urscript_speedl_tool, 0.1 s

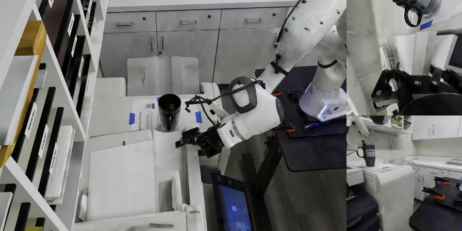R 39 926 579, -79 62 -2, 62 79 3, 88. Camera 1055, 0 78 62, 100 0 0

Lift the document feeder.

speedl(in_tool([0.003, -0.162, -0.050, 0.15, -0.02, 0.01]), a=5)
rq_move(0)
